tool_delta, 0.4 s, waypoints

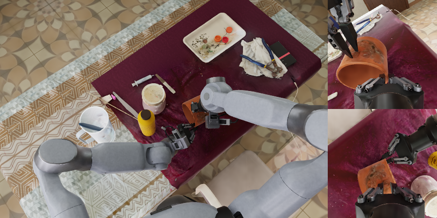R 135 1032 398, -11 97 22, -99 -9 -10, 18. L 145 1131 370, 57 57 59, 44 40 -81, 8. Camera 1158, 0 93 37, 100 0 0

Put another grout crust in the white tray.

R500499485500502499493 L500500500500500500492
